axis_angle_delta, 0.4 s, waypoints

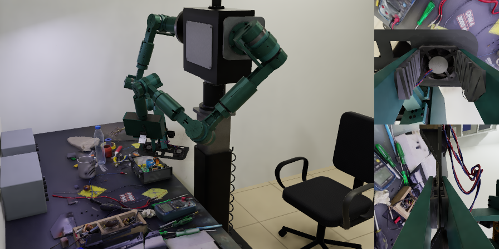R 258 83 273, 23 90 -36, 20 32 93, 4. L 324 71 285, -21 -31 -93, 79 -61 3, 39. Base. Camera 775 1422 900, -40 -85 -34, -91 42 0

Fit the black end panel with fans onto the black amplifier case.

right position: -0.5 -0.9 2.1; rotation: -0.82 0.56 0.07 14.4; gripper: 0.0
left position: -0.4 -0.6 1.4; rotation: -0.83 0.56 0.07 14.8; gripper: 0.0
base: 0.0 0.0 0.0
